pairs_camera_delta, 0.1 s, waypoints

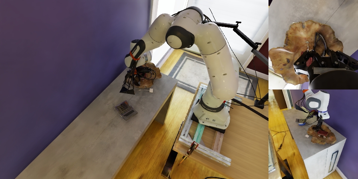R 16 -75 1324, 1 71 70, -100 7 -6, 49. Camera 1032, 0 -62 -79

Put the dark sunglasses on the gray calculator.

position x=+2 y=+1 z=-2 rotation rx=-0.3 ry=+0.2 rz=-0.4 grip=-40
